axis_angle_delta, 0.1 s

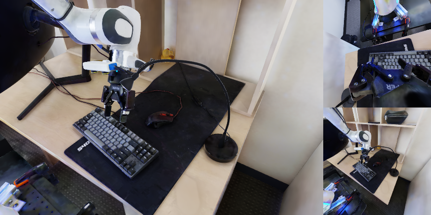R 409 -48 133, -56 -20 -81, 10 94 -31, 87. Camera 88 -464 609, 62 44 -65, 58 -82 0

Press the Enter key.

position: -0.4 0.6 1.1; rotation: 0.06 0.23 -0.97 1.0; gripper: 8.8
